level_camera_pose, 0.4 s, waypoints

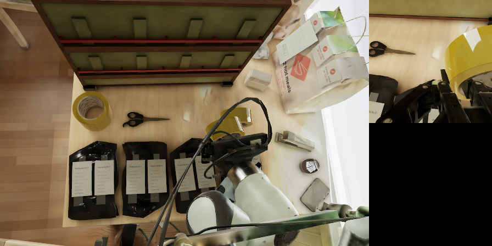R 180 739 155, -22 72 66, 97 10 22, 23. Camera 899, 13 96 26, 99 -13 0
R545685289478572566597510522023

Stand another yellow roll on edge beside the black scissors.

R526691310480558579597523507007
